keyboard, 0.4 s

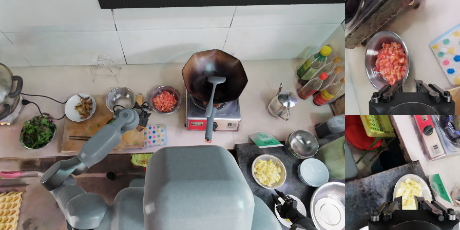R 464 1100 101, -16 71 69, 32 -62 72, 27. L -106 1179 528, 30 81 50, -29 58 -77, 24. Camera 1255, 1 92 40, 100 -1 0

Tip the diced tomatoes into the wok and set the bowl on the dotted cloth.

L> d34 f22 w7 k1 e2 l2
